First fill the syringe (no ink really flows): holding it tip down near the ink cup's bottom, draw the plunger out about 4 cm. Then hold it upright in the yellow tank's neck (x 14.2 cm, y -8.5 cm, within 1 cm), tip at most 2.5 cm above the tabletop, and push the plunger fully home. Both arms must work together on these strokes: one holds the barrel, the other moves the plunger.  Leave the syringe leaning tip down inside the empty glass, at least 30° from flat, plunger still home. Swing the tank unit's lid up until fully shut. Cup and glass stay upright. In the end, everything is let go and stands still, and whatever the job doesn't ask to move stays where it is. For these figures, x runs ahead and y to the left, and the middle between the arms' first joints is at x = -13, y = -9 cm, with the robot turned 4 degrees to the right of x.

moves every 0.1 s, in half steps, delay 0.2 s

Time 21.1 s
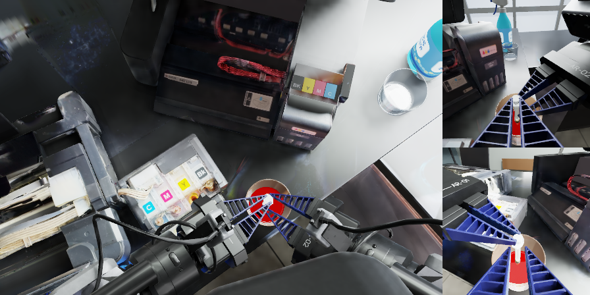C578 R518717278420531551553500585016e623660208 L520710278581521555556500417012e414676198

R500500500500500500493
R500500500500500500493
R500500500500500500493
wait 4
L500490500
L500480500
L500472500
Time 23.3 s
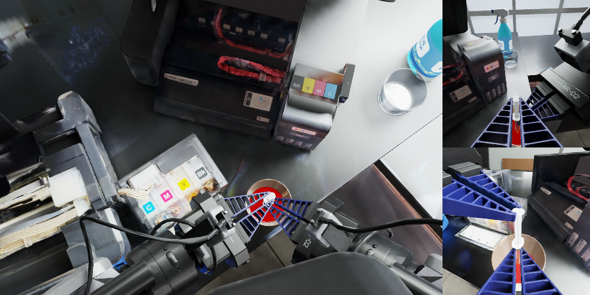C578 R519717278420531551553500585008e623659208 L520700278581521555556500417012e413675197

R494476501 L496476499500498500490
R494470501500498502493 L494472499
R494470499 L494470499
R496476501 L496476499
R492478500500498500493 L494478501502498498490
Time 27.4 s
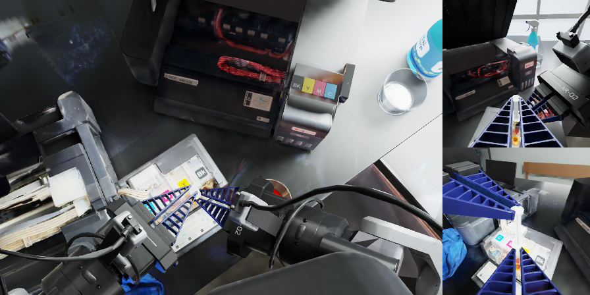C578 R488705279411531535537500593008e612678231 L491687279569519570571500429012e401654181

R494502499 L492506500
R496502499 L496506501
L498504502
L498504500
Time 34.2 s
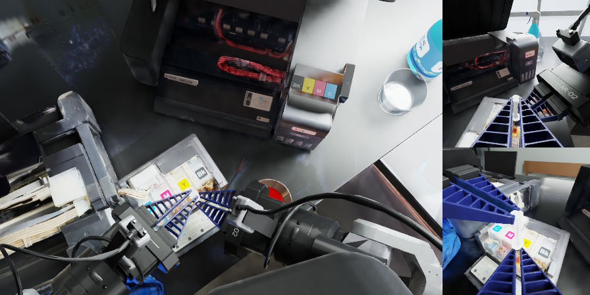C578 R488715279411530535537499593008e611679229 L490698278569519569571500429012e402657182

R496506499 L491504502
R496504499 L493504503
L495502503
L495500503
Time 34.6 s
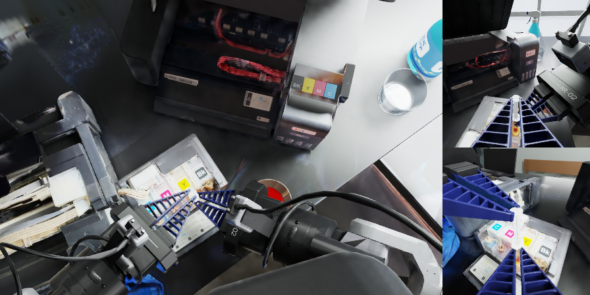C578 R488716279412531535537500593008e610680230 L490698278569519569571500429012e402657182

L497500503
L497500503
L497500503
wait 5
L500512500495500505490
L500524500490500510490
L500526498490500510490
L500524498490500508490
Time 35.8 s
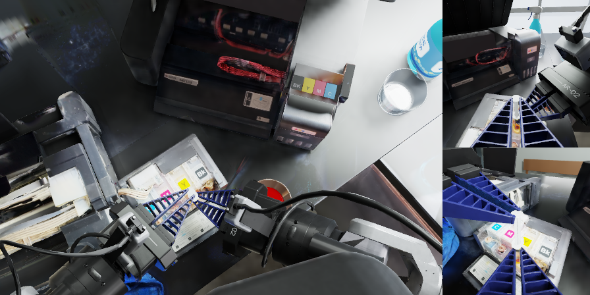C578 R487716279412531535537500593008e610680230 L489701279568525569571500430012e402657183

L500524498490500508490
L500522498492500509490
L500518498494500507490
L500510498
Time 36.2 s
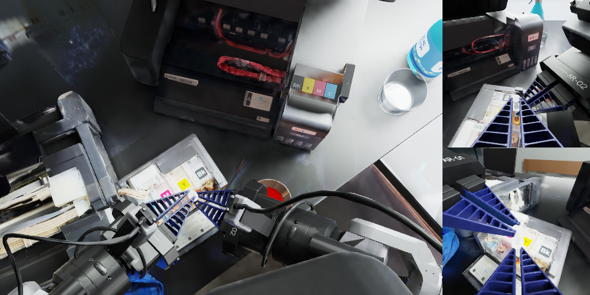C578 R487716279412531535537500593008e610680230 L489705279567532567571500430012e403659183

L500508498495500503490
L500512498495500505490
L500514498495500505490
L500516498495500505490
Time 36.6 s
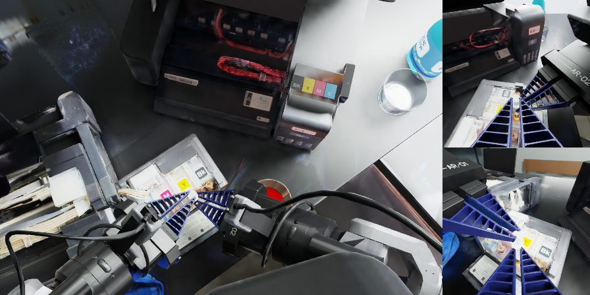C578 R487716279412531535537500593008e610680230 L489707279565537566571500430012e403660184

L500510498
L500506498
L500506498
L500504498
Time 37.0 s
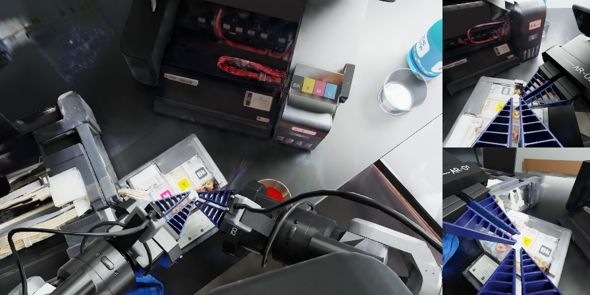C578 R487716279412531535537500593008e610680230 L489709279564540565571500430012e404662184

L500504498
L500504498
L500504498
L500504498
L500504498
L500504498
L500504498
L500504498
L500504498
L500504498
L500504498498500502514
L500504498498500502506
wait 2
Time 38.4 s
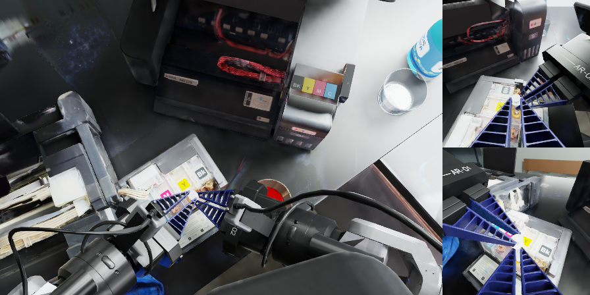C578 R487716279412531535537500593008e610680230 L489710279564541565571500430017e404662184

hold
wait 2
L494494490
R500496500 L487486485
L490490492
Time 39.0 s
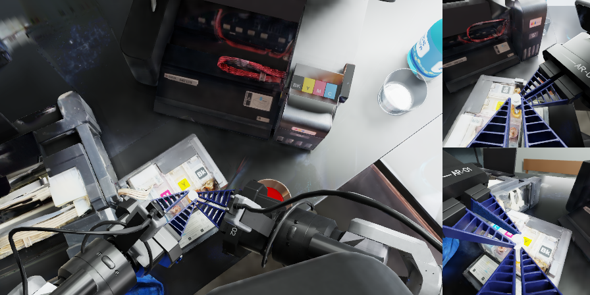C578 R487716279412531535537500593008e610680230 L489710279564541565571500430018e404661184

R500488500 L494490490
R500480500 L491486486502500500500
R500474500 L493484484505502503500
R502472502 L499484484505504505500
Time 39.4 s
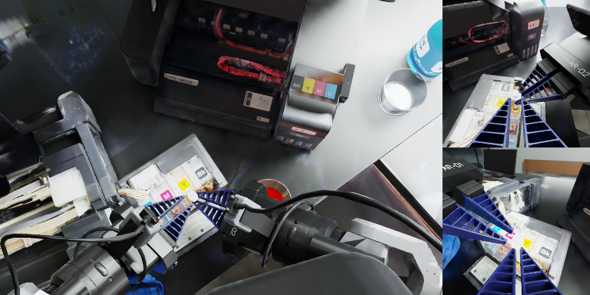C578 R487714279411531535537500593009e610680230 L487707276564540565571500430018e402657182

R505474505 L501482484505504507500
R509474506 L501484486505504507500
R511476506 L503486488505502505500
R511478504 L503486488505502505500
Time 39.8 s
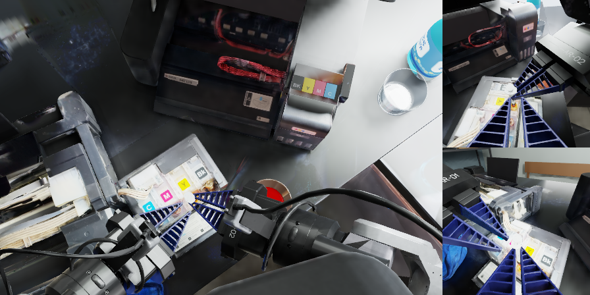C578 R487708277411530534536501593009e611679230 L487704273564541565569505428018e402655179

R511480504 L504486489503502503500
R511490506 L501492494
R509500508
R507506508
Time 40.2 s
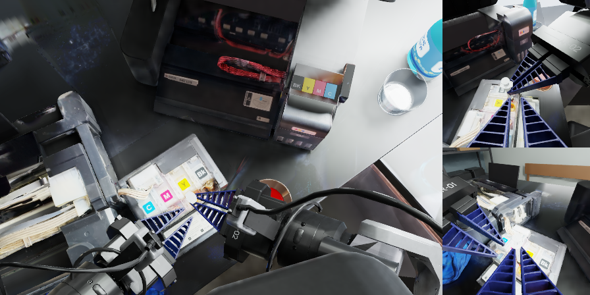C578 R487703277411530534536501593009e612678230 L488701271564540565568509427018e402654177

R507506508
R507506508
R505506507
R503504505
R502502502
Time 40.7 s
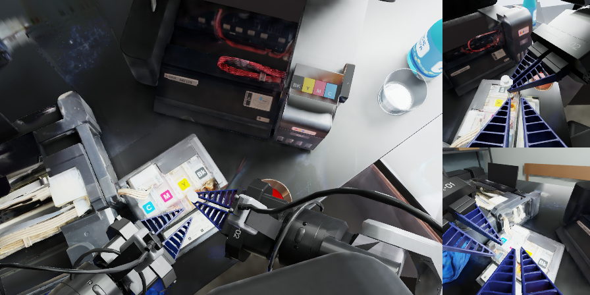C578 R488703277411530535536501593009e612678230 L488701271564540565568509427018e402653177

hold
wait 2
R502500498500498500493e505496507
R508502493498496502493e512488503
R517504489495496505493e520480494
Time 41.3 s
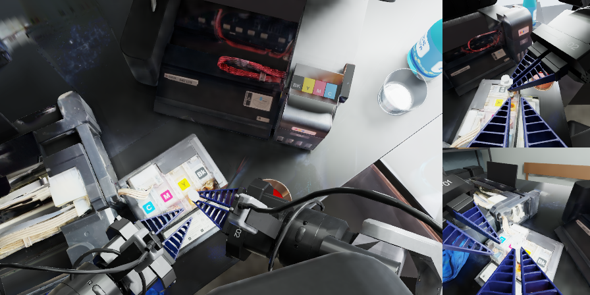C578 R489703278411531535536500593009e613677230 L488701271564541565568509427018e402653177

R528508486492498507493e530472486
R536508485492500509493e536462483
R546502487490502510493e541454482
R558500496489506512493e543444481
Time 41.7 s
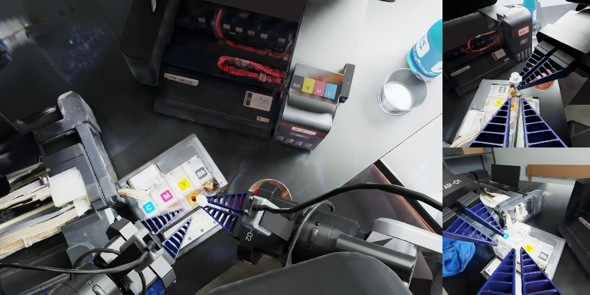C578 R492703275409528531534505594009e618672229 L488701271564541565568509427018e402653177

R567494510491512512493e543436483
R579494523492518510493e542430485
R589490535494522511493e539426488
R602492549496528507493e535420497
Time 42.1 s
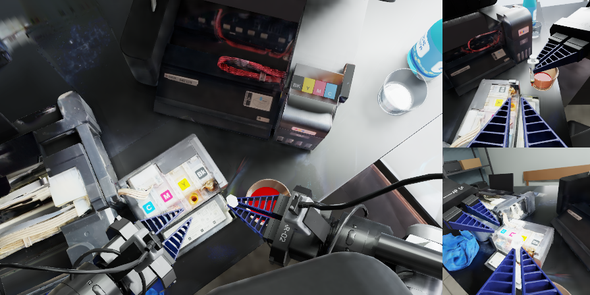C578 R505702276409521535539515591009e626660226 L488701271564541565568509427018e402653177

R613494563497536503493e532420505
R621498567500538498493e525422507
R628502569504540493493e518426512
R631504567504540489493e513432515
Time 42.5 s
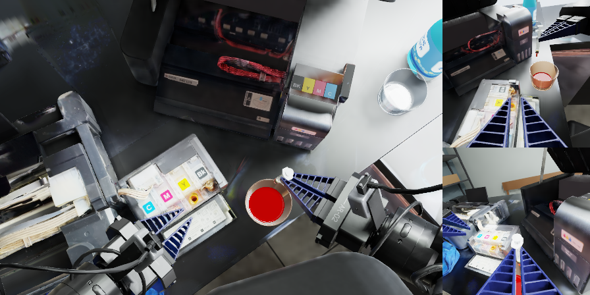C578 R530699289420517558560519578009e634643226 L488701271564541565568509427018e402653177

R626504560505538485493e508438518
R620504552506534483493e506446520
R606504541503528484493e502456519
R589504532503524484493e501464516
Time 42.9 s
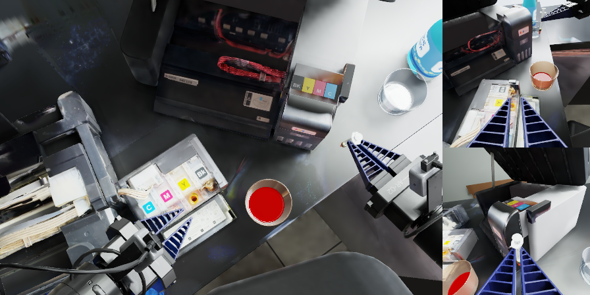C578 R554699302439520577579510560009e636631229 L488701271564541565568509427018e402653177

R567502521503518486493e499476512
R539502510502510492493e500486508
R516502503e499496504
R504504499
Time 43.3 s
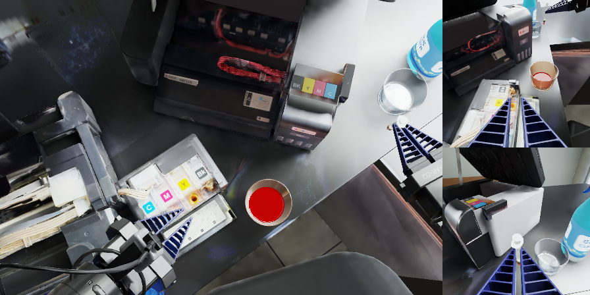C578 R571699308454523586588500547009e636624232 L488701271564541565568509427018e402653177

hold
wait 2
R506504511496500499493 L503510497501502504500
R508506522493498496493 L506520493500504508500
R509504526493496494493 L510526490500504508500
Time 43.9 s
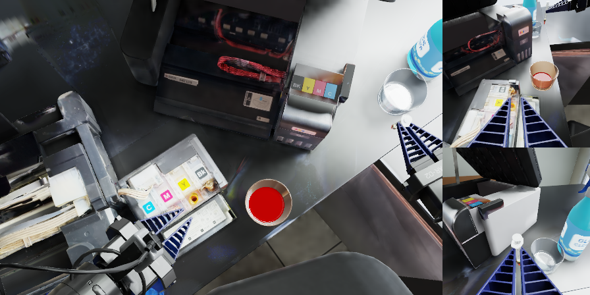C578 R571699308455524586589500546009e636623233 L488701271564541565568510427018e402654177

R506504518495498497493 L507518495501504506500
R506506518495500497493 L508518493501504506500
R509506523491498496493 L508522493502504509500
R508504528493496494493 L510524492500504508500
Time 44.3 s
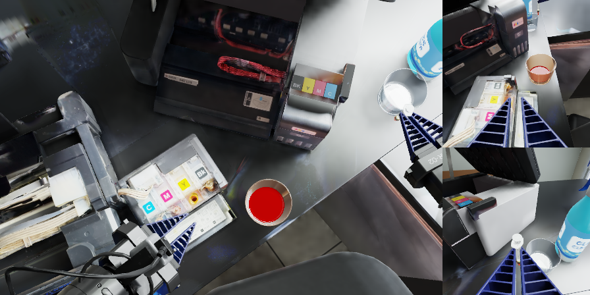C578 R573701313455530584588500547009e635618240 L489706269563545563564515425018e403656177

R506504520495498495493 L506518493
R506504518495500497493 L508516493501502506500
R508506522493498496493 L508522491502504509500
R509506526493498494493 L510524490500504508500
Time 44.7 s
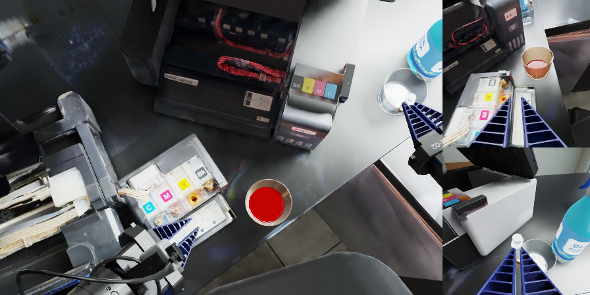C578 R575702318455535582587500549009e633614247 L490709268562548562562519424018e404658177

R508504520495498495493 L508518493499502506500
R506508518493498496493 L510516494501502504500
R508514520491498496493 L510522494502504509500
R508514522491496494493e476482534 L508528490498504510500
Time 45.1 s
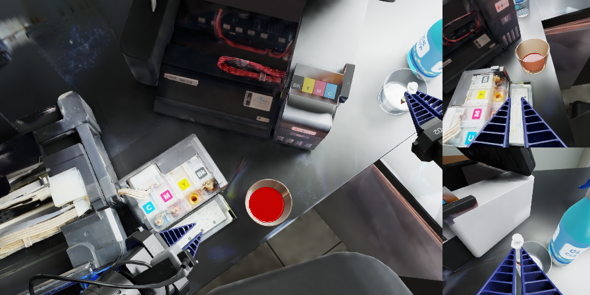C578 R576703322455540580587500550009e629609256 L492713266561551561559523422018e406661176

R507510516495498495493 L508518493
R503514513495498495493 L507516495501502506500
R501522513493498496493 L507522495498502508500
R503522515493500496493 L510524494496500507500
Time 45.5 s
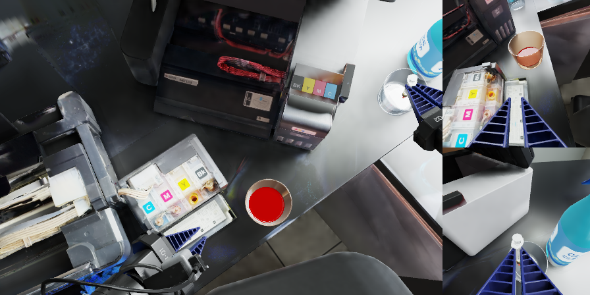C578 R577705326455546576586499551009e625605263 L493718264559554560556526421018e408664176

R504518511493500496493e484496525 L507518497499500506500
R498516508493498496493 L507518497497500503500
R500518508495498497493 L505520497497498505500
R500518508495498497493 L504518499496498507500
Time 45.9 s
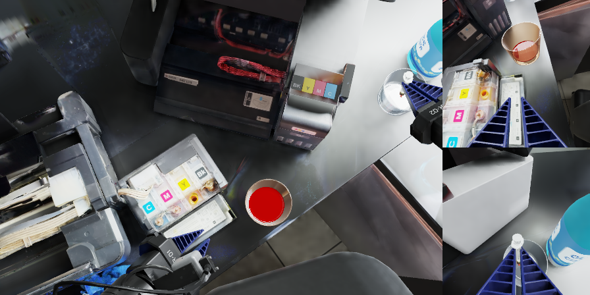C578 R578710328455551573585500552009e623606266 L495722263557558559554527421018e411668176

R501516506495498497493 L507516497495498505500
R501514506495500497493 L506512501497498503500
R501512504 L504510501
R499510504497498497493 L502510500
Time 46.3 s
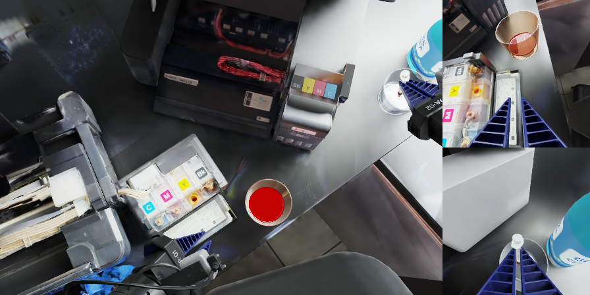C578 R578713330456555571585500553009e620606270 L495726263553562558554527421018e414671176

R501510504 L502510500
R499508506498500498493 L502508500
R499510504497500497493 L502508500
R499508504 L502508500
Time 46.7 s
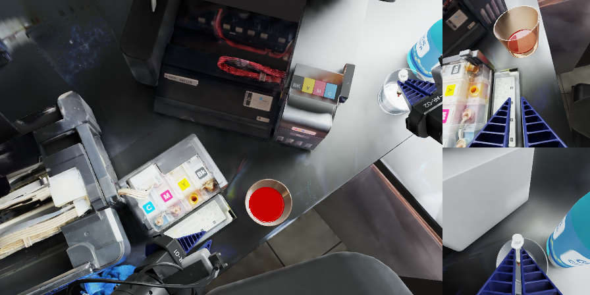C578 R578715331456557569584500554009e619606273 L495727263552563558554528421018e415672176

R501508504498500500493 L502506500
R499508504496498499493 L502506500
R499506504 L502506500
R499504504 L502506500
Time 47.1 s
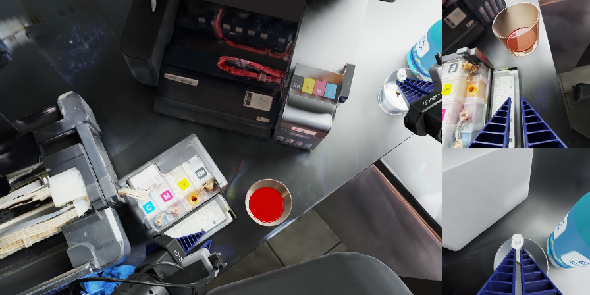C578 R578717331457559568584500554008e617606274 L495729263552563558554528421018e415672176

R500508502498500500493 L502506500
R499508504497500497493 L502506500
R499506504 L504504501
L502502502
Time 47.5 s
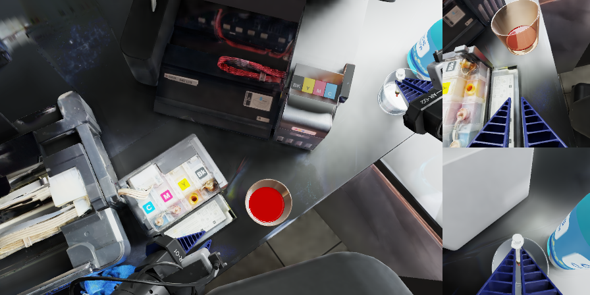C578 R578718332457561567584500554008e616606276 L495730263552563558554528421018e415673176

L499502506
L496502507
L497502505
L497500503
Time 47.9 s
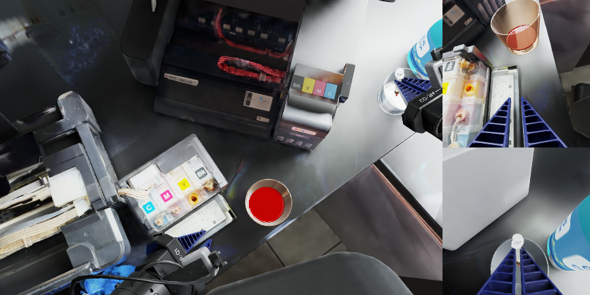C578 R578718332457562566584500554008e616606276 L495730264553563558554527421018e415673176

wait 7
R500500500500500500514 L497500505
R500500500500500500510 L494498509
R500500500500500500506 L494486509
L494474509
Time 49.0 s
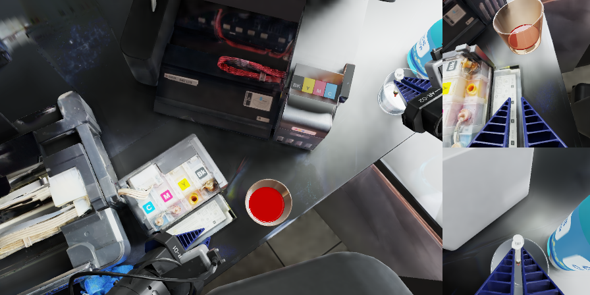C578 R578719332457562566584500554015e616606276 L495730265553563557554527421018e414672177

L494480509
R501498496 L494482509
R503494495502500502500 L491476512
R504494493 L493478513
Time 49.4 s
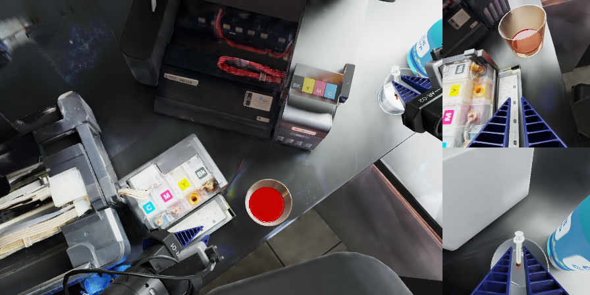C578 R578718332457562566584500554018e616606276 L494727265553563557554527420018e413672179

R504496493 L491480514
R502494492502500500500 L488480516
R502494492 L489484514
R504494493502500502500 L488486516
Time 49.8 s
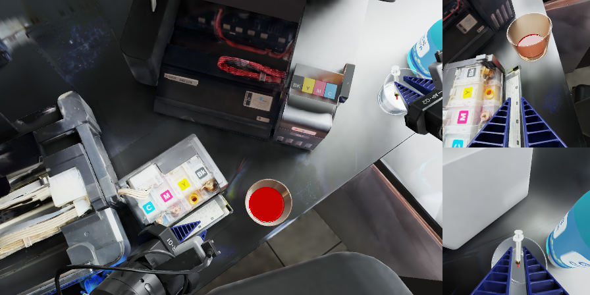C578 R578717332457560567584500554018e617606274 L493722268553563557554527420018e411670181

R504494493 L486486519
R503496495 L486488517
R502494492502500502500 L486492517
R502494490 L483496521
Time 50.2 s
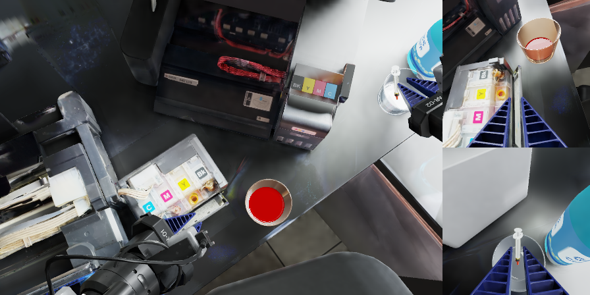C578 R579716331456559568584500554018e619606272 L491719271553562558554527421018e409669184

R504496493502500500500 L486498517
R501494494 L486502515
R504494493503500503500 L486502517
R501496494 L487502514
